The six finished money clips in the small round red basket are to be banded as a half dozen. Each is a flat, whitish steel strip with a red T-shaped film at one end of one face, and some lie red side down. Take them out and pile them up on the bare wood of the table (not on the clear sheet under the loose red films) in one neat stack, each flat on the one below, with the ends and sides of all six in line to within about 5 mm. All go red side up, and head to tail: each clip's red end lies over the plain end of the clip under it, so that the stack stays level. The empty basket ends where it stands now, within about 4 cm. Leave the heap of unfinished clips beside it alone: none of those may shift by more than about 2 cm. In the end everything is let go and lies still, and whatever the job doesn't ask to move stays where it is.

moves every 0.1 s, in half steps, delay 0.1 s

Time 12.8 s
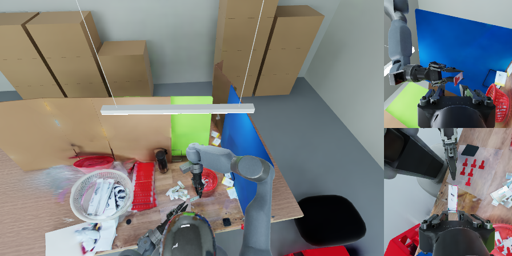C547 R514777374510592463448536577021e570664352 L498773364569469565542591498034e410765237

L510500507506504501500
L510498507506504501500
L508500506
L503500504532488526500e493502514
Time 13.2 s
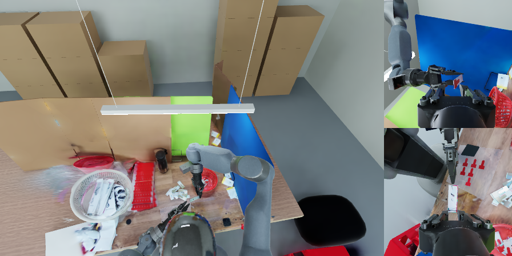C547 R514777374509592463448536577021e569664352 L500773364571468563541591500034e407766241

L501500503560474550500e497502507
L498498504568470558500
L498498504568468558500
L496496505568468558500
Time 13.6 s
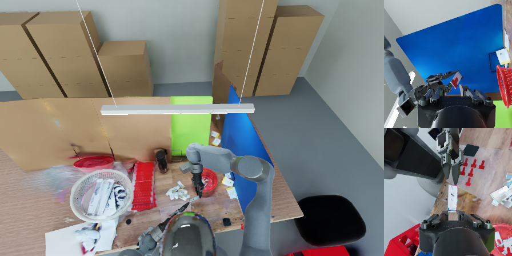C547 R514777374509592463448536577021e569664352 L501774365572468561503590543034e407766242

L496496503566468558500
L496494503568468558500
L498494504568468558500
L496494505540482532500
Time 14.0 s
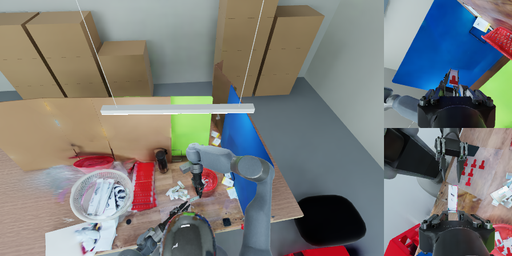C547 R514777374509592463448536577021e569664352 L501774365572470562451541577034e409767241

L496492503511494505500
L496496503
L498498504
hold
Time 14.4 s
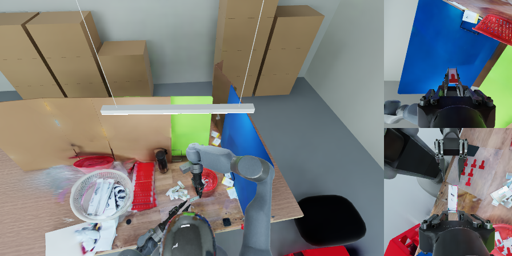C547 R514777374509592463448536577021e569664352 L500773365571468562449537578034e410768241

L498498504
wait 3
L513500510499502497500
L523502517497502496500
L525502516497502496500
L515502509
L514502509499502497500e522512501
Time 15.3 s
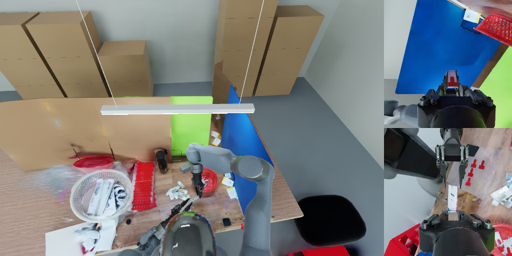C547 R514777374509592463448536577021e569664352 L504773368571467562450539578034e413770243

L514504509e524514500
L512502508499500497500
L510502507
L513502506498502499500
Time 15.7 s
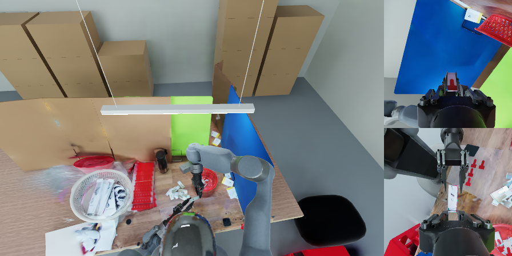C547 R514777374509592463448536577021e569664352 L506774370571466562451540577034e417772244

L512502508
L512500508499502497500
L509500504
L506502501
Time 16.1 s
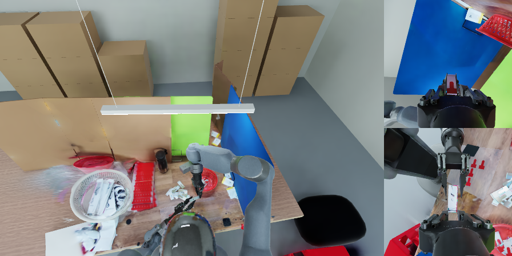C547 R514777374509592463448536577021e569664352 L508774371571466562452541578034e418773245

hold
L503500499498502499466
L501498498498502499465
L501498498500500500477
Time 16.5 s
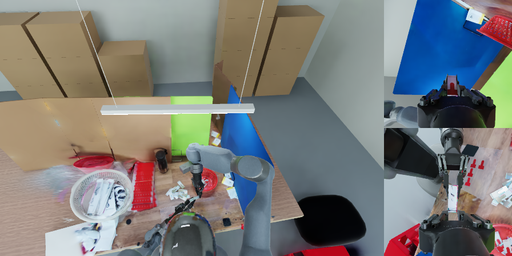C547 R514777374509592463448536577021e569664352 L508774371571466562452541578022e418773245

L500500500500500500479
L500500500500500500479
L500500500500500500479
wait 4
R500500500500500500514
R500500500500500500511
R500500500500500500509
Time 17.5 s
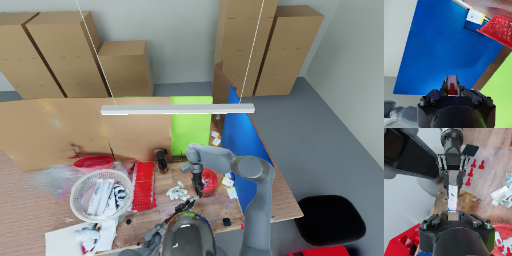C547 R514777374510592462448537577029e569664352 L508774371571466562452541578021e418773245

hold
hold
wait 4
R505506527504506497500 L500512500490504498490
R509510551509512495500 L498526499482508496490
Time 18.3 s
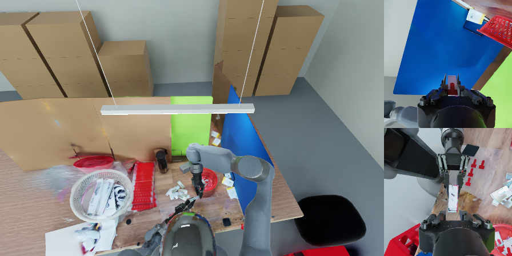C547 R514777375509592463448536578030e569664352 L508774371571467562453543577021e418773245

R514524564511520494500 L499526497478510494490
R515536567512524493500 L502522496475512493490
R515534553510520494500 L504516497478510494490
R514536551511520494500 L505510498480510495490
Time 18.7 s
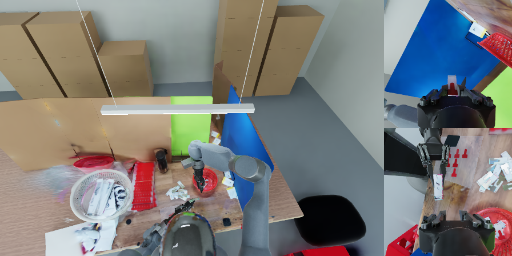C547 R517782386509595469460532586030e567668354 L508780371574474562460557572021e415772246

R513542557513524495500e506536511 L505512498475510493490
R513542548511522494500e506538511 L504508500478510494490
R511542547512522497500 L505508498478510494490
R511544552512524497500 L504510502477508493490
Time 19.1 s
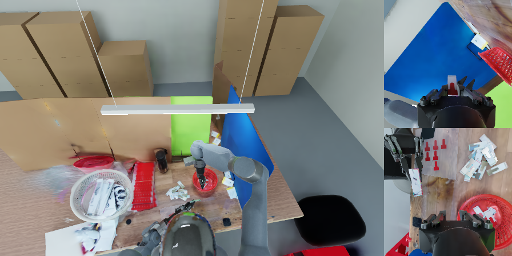C547 R519791398508597478477524594030e567675356 L509783371578482560469572562021e412771247

R514542546511522496500 L503508499478508494490
R514544546512524497500 L503508499478508494490
R512548550512526499500 L504508502474508494490
R513546544510522498500 L504508500478506494490
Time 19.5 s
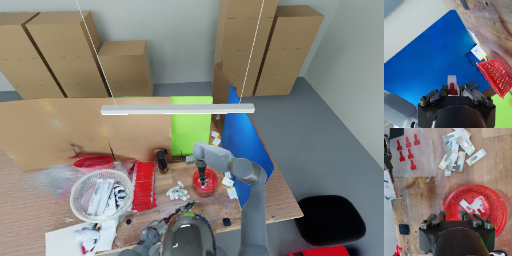C547 R522800408507599485494516599030e567681358 L509786371580489558476584549021e410770248

R512546545512522499500 L504506500478506494490
R509550546512526499500 L504512500474508494490e488496512
R512546541509524500500 L504506502478508494490e487498514
R510546540511522501500 L506510501474508494490
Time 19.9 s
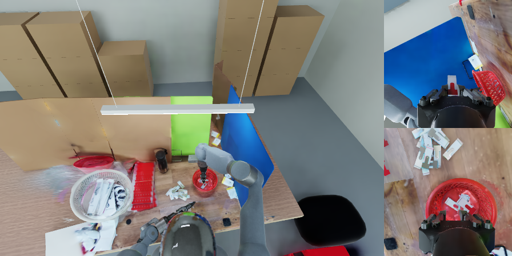C547 R524808417506599491508508599030e566689359 L510788371582495556481591537021e409770249

R509548542513524501500 L506514501466508493490
R508532521506514501500 L505512503466508493490
R504512506 L505514503466508493490
L508514502464506492490e474494532
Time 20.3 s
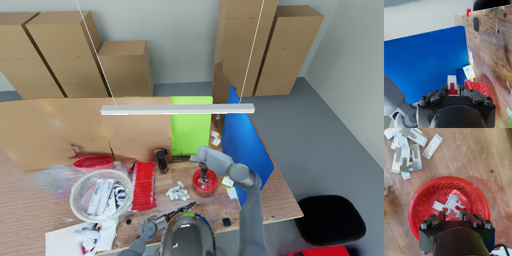C547 R526815423505600497520502598030e566695359 L511793371586505551488599510021e407770252

L508514502464506492490e462488539
L507518499465508495490
L509518500465508495490
Re488490501 L506522501464506496490e471488544
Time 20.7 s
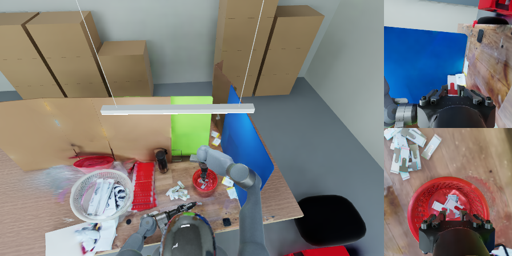C547 R525815423505600497520502598030e566695359 L512795372588512546493599487021e403769258

Re487488500 L505522503462506496490e462484553
R505498503 L506524501461506497490
L508522502463504498490
L506522501463504498490
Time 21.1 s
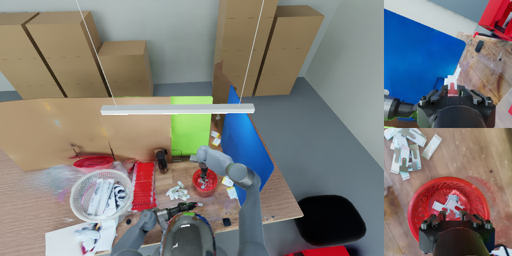C547 R526815423505600497520502598030e565694359 L514800372590522536495590457021e399768268

L505524503463504498490e484492548
L505524504463504498490e485492550
L505526503462504500490
Re488490501 L505524503462504500490
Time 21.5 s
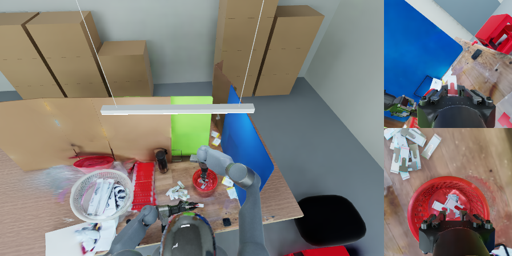C547 R526815423505600497520502598030e565694359 L515804372592529526495574433021e398767276

Re488490501 L505524503462504500490
R504498502 L506524505462502502490
L507524503463502504490
L509522504463502504490
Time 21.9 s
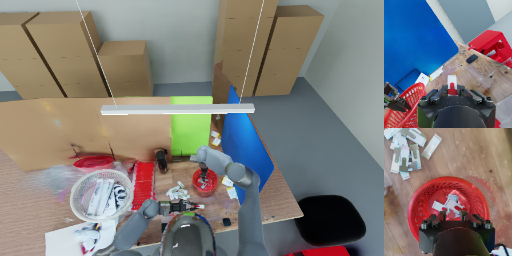C547 R526815423505600497520502598031e564693359 L516808372592536515493553415021e400768285

L509524504463502504490
L508524502463502504490
L507524503464502505490
L505516504478500505490
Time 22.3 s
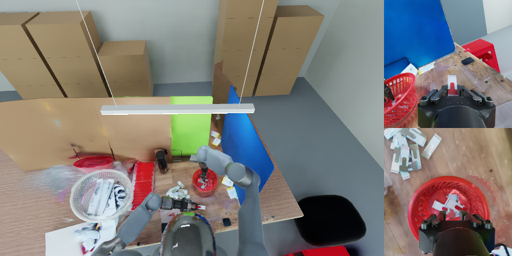C547 R526815423505600497520502598031e564692359 L518812372591541504491531405021e403769292

L505512504482500505490
Re488494501 L505514498480500506490
Re488494501 L506512501480500506490e524508520
L504510500483500503490e520508514
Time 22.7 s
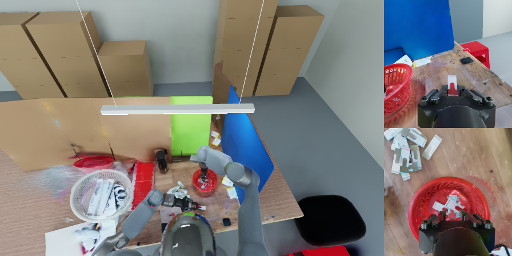C547 R525815423505600497520502598031e563692359 L519815372589545496489513401021e406770297

L505510503485500504490
L504512502484500506490
L507510499482500505490
L503508499490500502490
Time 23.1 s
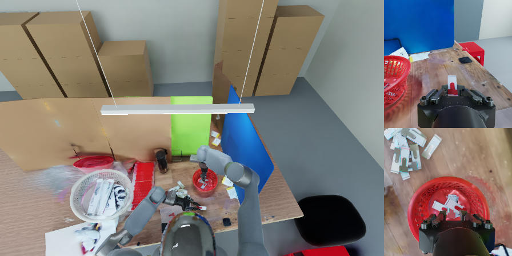C547 R526815423505600497520502598031e563691359 L520817372588547491489501401021e409771300

L502504501
hold
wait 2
L503506499
L503510499
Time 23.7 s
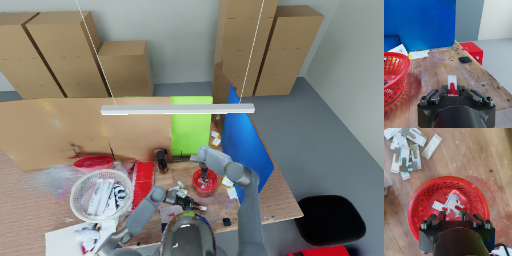C547 R526815423505600497520502598031e563691359 L520817372588547491489501401021e410771301

L500512500
L499510502
L500512500
L500512500
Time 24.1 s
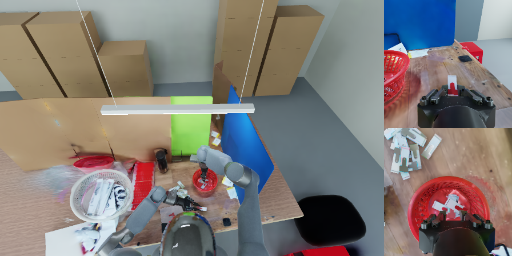C547 R526815423505600497520502598031e563691359 L520819372588547491489501401021e410771302

L500514500e497496507
L500512500e496494509
L497510501
L496510503
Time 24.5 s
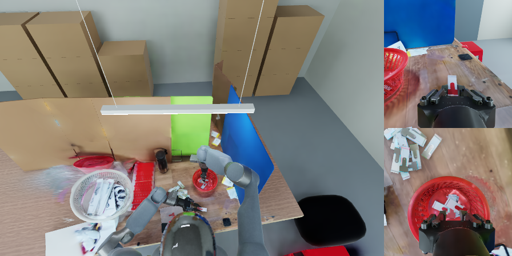C547 R526815423505600497520502598031e563691359 L521821372588547490489501401021e410771302

L499510502
L500510500
L500510500
L500512500
